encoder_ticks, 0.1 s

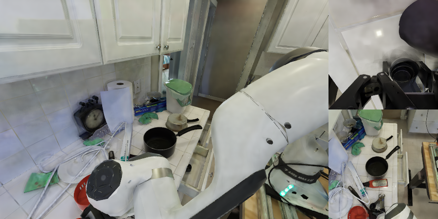R joints 63 48 -24 -93 4 131 149, 508 417 15, 7 -25 -97, 97 -21 12, 44. Camera 326 585 585, 39 -77 -50, -88 -48 6
2767,2593,1780,992,2089,3536,3742,44

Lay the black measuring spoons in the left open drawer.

2765,2592,1782,989,2092,3535,3740,4
